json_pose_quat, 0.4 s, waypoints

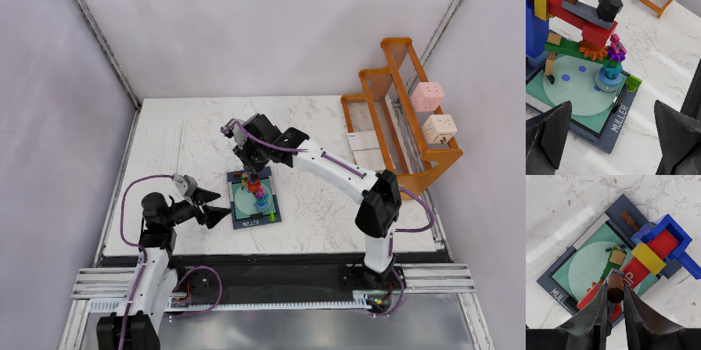R 310 78 188, 36 55 -76, 83 -56 -2, 13. L 201 161 151, 51 -86 -9, -80 -51 32, 75. Camera -167 28 953, 50 0 -87, -1 -100 -1
{"right": {"position": [0.310, 0.078, 0.188], "rotation": [0.170, -0.830, -0.435, -0.304], "gripper": 0.013}, "left": {"position": [0.201, 0.161, 0.151], "rotation": [0.424, 0.691, -0.257, 0.526], "gripper": 0.075}}

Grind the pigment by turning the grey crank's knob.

{"right": {"position": [0.314, 0.074, 0.180], "rotation": [0.138, -0.849, -0.429, -0.275], "gripper": 0.000}, "left": {"position": [0.201, 0.160, 0.151], "rotation": [0.428, 0.689, -0.260, 0.524]}}
